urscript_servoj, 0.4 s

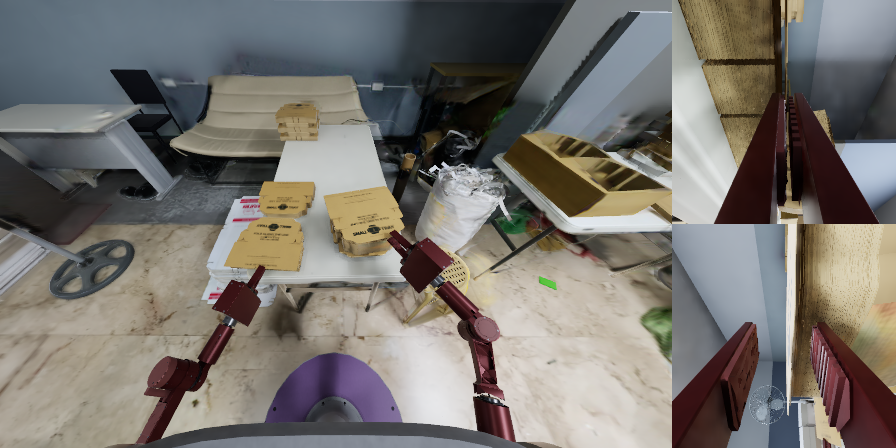R joints 95 -94 -81 -112 78 44 13, 522 -185 159, 85 53 0, 1 0 -100, 28. L joints 100 98 -81 -111 -104 12 26, 470 249 41, 96 -29 0, -1 0 100, 1. Camera 186 -2 637, 63 -1 -77, 0 -100 1
servoj([1.6653, -1.6433, -1.4058, -1.9488, 1.3665, 0.7598, 0.2249]) # right
rq_move(178) # right
servoj([1.7430, 1.7033, -1.4063, -1.9339, -1.8203, 0.2144, 0.4544]) # left
rq_move(252) # left

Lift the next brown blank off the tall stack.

servoj([1.6651, -1.6350, -1.4099, -1.9471, 1.3742, 0.7530, 0.2303]) # right
rq_move(255) # right
servoj([1.7429, 1.6946, -1.4010, -1.9365, -1.7959, 0.2076, 0.4281]) # left
rq_move(190) # left
